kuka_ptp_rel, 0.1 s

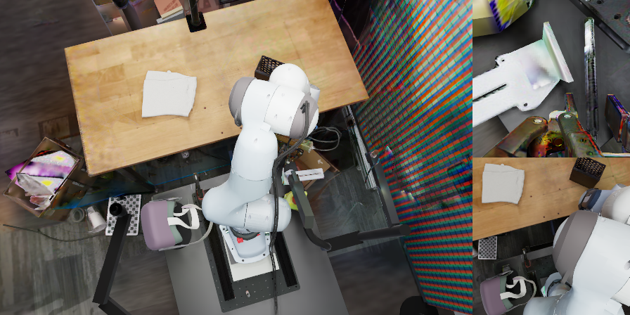R joints -23 28 -18 -139 5 124 -10, 185 -201 -4, -54 41 -73, 61 80 -1, 31. Camera -120 58 1422, 25 -6 -97, -26 -97 0

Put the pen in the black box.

PTP_REL {A1 0.16, A2 -0.19, A3 -0.10, A4 -0.06, A5 -0.29, A6 -0.27, A7 0.13}
GRIP(30.9)
